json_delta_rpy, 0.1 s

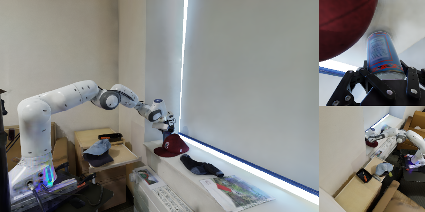R 863 -262 129, 50 -1 -87, 1 100 -1, 75. Camera -386 -825 539, 88 46 -12, 46 -89 3

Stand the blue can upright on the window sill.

{"arm": {"position": {"x": 0.1, "y": -0.4, "z": 0.2}, "grip": 0.39}}
